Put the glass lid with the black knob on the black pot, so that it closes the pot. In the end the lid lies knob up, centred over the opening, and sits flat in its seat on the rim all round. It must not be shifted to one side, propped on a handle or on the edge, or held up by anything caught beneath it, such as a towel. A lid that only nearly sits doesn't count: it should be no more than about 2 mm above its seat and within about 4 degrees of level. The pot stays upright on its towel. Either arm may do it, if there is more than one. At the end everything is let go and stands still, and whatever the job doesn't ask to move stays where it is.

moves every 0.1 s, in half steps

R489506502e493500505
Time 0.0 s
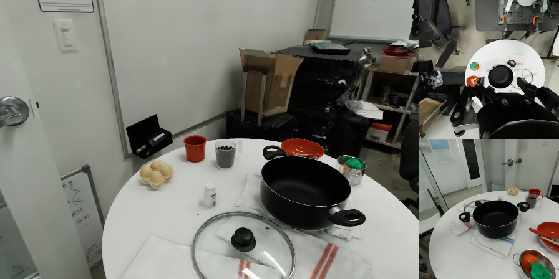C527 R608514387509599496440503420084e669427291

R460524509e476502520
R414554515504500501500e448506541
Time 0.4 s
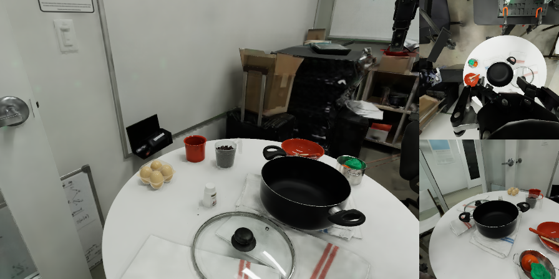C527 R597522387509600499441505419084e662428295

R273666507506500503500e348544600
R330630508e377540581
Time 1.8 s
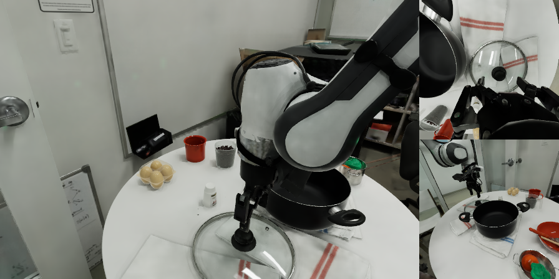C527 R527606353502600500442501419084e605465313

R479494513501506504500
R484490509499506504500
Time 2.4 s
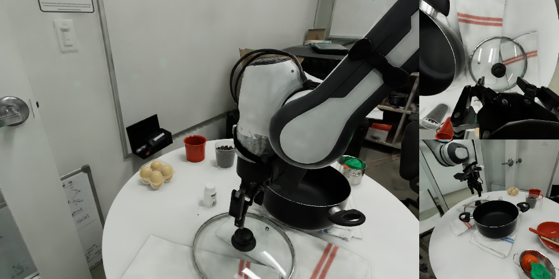C527 R524606354500600500440500420084e605465314

hold
hold
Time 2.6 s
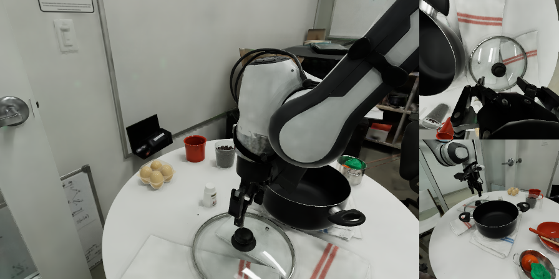C527 R524605354500600500439500421084e605465314

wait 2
R499514496
R495526495
R493546493
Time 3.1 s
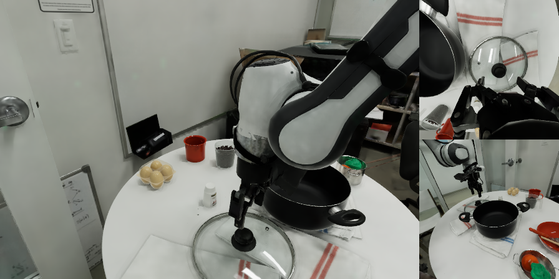C527 R524607354500600500439500421084e604466314

R489558494
R487552494
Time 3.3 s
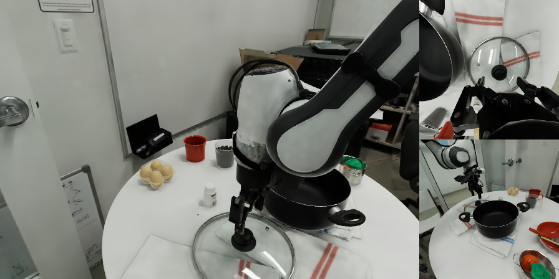C527 R525611354501600499439500421084e603468315

R486548497
R486542497
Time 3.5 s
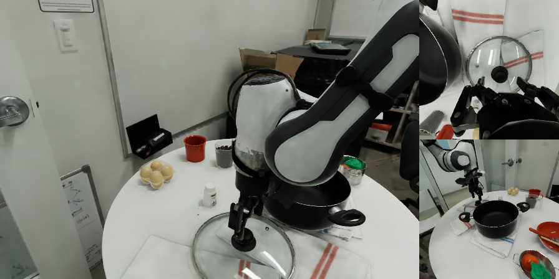C527 R525614354502600499439500421084e602471315

R486536497
R486530497
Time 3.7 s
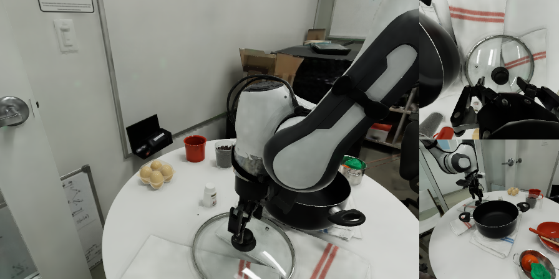C527 R524616354502600499439500421084e601472315

R486526497
R486522497
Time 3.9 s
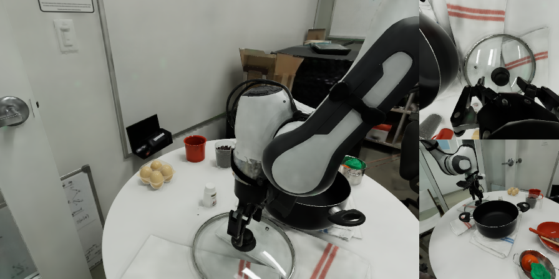C527 R524618353502600499439500421084e600474316

R488522498
R488522498
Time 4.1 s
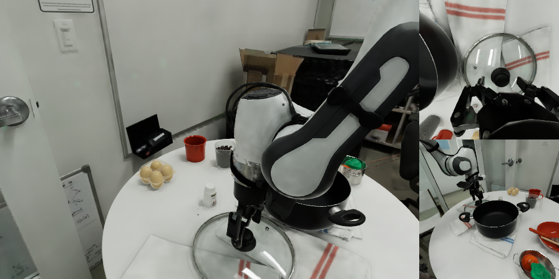C527 R524619353502600499439500421084e600475316

R490518498
R490516498
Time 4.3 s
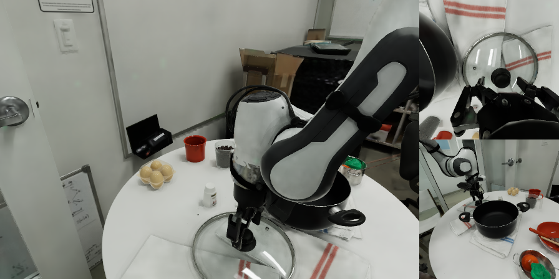C527 R524621354502600499439500421084e599476316

R490510498502500502490
R490506498502500502490
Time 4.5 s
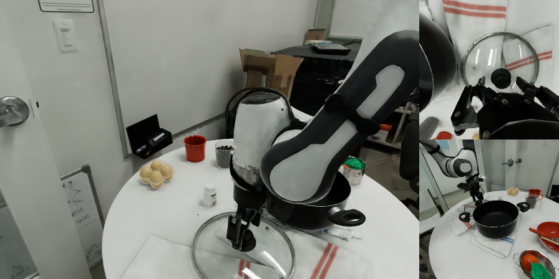C527 R524622354502600499439500421077e599477316

R490504498501500504493
R492502499
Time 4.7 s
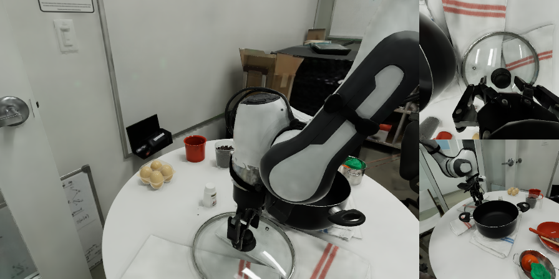C527 R524622354502600499439500421074e599477316

R492502497
R494502497
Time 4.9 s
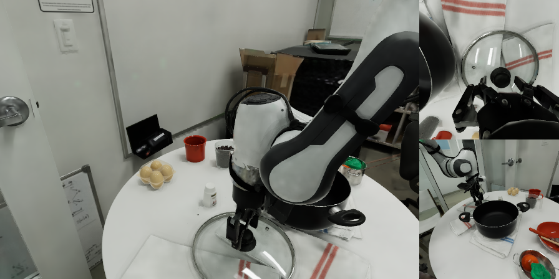C527 R523622354500600500439500421074e599477316

R496502497
hold
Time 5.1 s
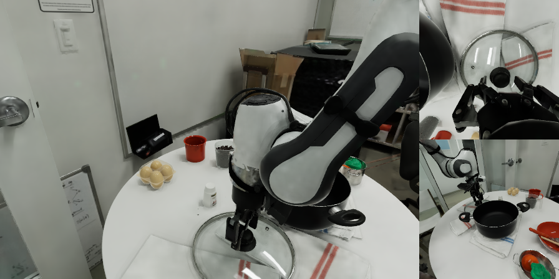C527 R523622353500600500439500421074e599477316

hold
hold
